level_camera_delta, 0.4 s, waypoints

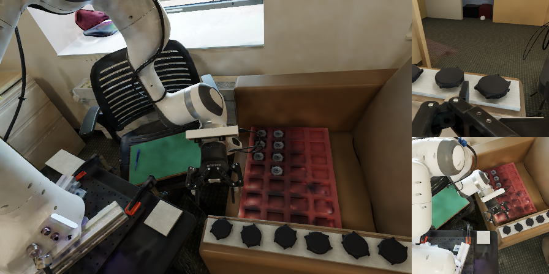R -80 552 302, -3 23 -97, -100 -1 3, 88. Camera 545, -13 71 70, 98 19 0

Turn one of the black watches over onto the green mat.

R504494499497499498500
